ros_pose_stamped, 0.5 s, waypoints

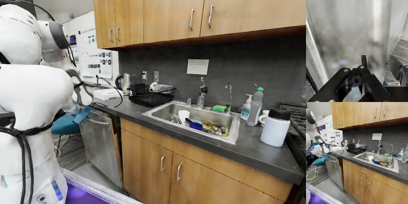R 539 409 -113, 65 15 -75, -76 25 -61, 41. Camera -153 -410 319, 91 32 -28, 34 -94 2
pose: {position: {x: 0.5390, y: 0.4093, z: -0.1127}, orientation: {x: -0.593, y: 0.722, z: -0.157, w: 0.320}}
gripper: {position: 0.0409}

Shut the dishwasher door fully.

pose: {position: {x: 0.5684, y: 0.4020, z: -0.1082}, orientation: {x: -0.606, y: 0.726, z: -0.124, w: 0.299}}
gripper: {position: 0.0405}
